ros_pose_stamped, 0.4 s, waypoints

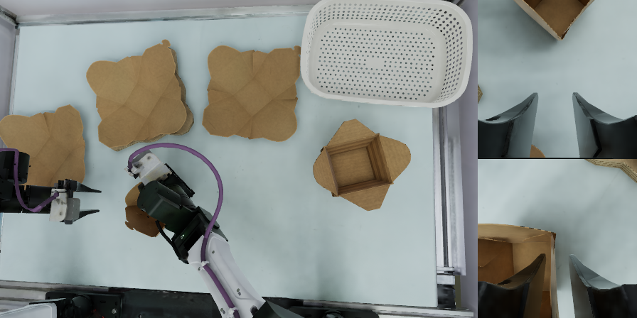R 306 88 59, 45 59 -67, 68 -72 -17, 28. L 269 249 93, -4 -76 -65, -100 4 1, 41. Camera 295 -193 872, 10 13 -99, 2 -99 -13
right_pose: {position: {x: 0.3061, y: 0.0877, z: 0.0585}, orientation: {x: -0.862, y: -0.305, z: -0.339, w: 0.219}}
right_gripper: {position: 0.0276}
left_pose: {position: {x: 0.2692, y: 0.2489, z: 0.0931}, orientation: {x: 0.630, y: -0.655, z: 0.286, w: 0.302}}
left_gripper: {position: 0.0411}

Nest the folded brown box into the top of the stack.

right_pose: {position: {x: 0.3057, y: 0.0903, z: 0.0578}, orientation: {x: -0.861, y: -0.306, z: -0.341, w: 0.221}}
right_gripper: {position: 0.0267}
left_pose: {position: {x: 0.2691, y: 0.2491, z: 0.0930}, orientation: {x: 0.631, y: -0.656, z: 0.286, w: 0.302}}
left_gripper: {position: 0.0402}
